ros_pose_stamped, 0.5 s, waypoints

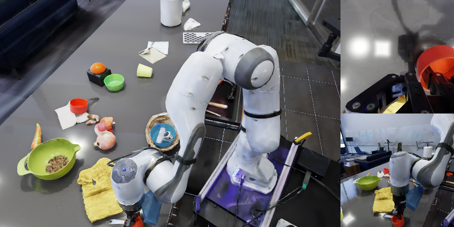R 241 462 25, 1 0 -100, -34 94 0, 13. Camera -40 652 928, 38 -56 -73, -83 -56 0
pose: {position: {x: 0.2408, y: 0.4624, z: 0.0253}, orientation: {x: -0.174, y: 0.985, z: -0.002, w: 0.003}}
gripper: {position: 0.0133}

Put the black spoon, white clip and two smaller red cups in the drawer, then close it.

pose: {position: {x: 0.2413, y: 0.4634, z: 0.0444}, orientation: {x: -0.175, y: 0.985, z: 0.002, w: 0.000}}
gripper: {position: 0.0005}
